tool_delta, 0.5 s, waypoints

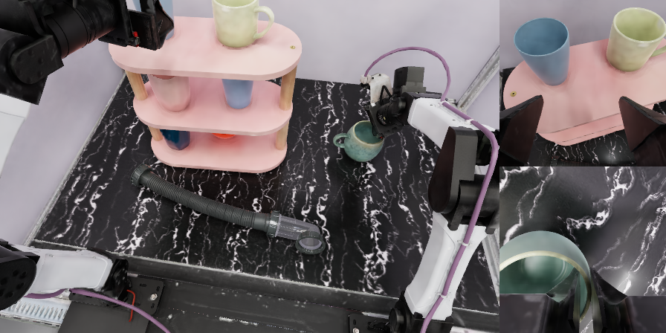R 360 695 591, -4 80 60, 91 -21 35, 11. L -174 293 496, 36 20 91, 93 -1 -36, 87. Camera 767, 0 83 56, 100 0 0

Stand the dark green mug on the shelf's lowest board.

R524485480530520456489 L500500500500500500501
